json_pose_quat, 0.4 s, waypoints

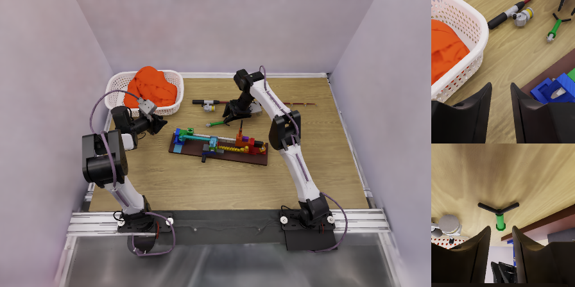R 457 -18 39, -7 32 -94, -97 -24 0, 28. L 414 264 95, 68 -69 -24, -71 -70 -1, 26. Camera -183 49 938, 49 -1 -87, -1 -100 1
{"right": {"position": [0.457, -0.018, 0.039], "rotation": [0.104, -0.776, 0.609, 0.129], "gripper": 0.028}, "left": {"position": [0.414, 0.264, 0.095], "rotation": [0.236, 0.725, -0.307, 0.570], "gripper": 0.026}}

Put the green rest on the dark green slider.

{"right": {"position": [0.459, -0.002, 0.027], "rotation": [0.117, -0.778, 0.605, 0.122], "gripper": 0.029}, "left": {"position": [0.413, 0.263, 0.095], "rotation": [0.238, 0.728, -0.309, 0.564], "gripper": 0.027}}
